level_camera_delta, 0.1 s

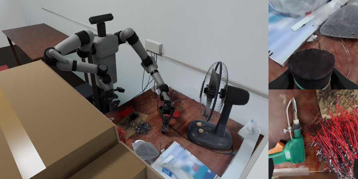R -155 763 922, 1 100 -4, 66 -4 -75, 89. L 206 838 865, -18 37 -91, -98 3 21, 40. Camera 942, 0 56 83, 100 0 0

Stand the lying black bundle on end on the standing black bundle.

L500505498498497504460
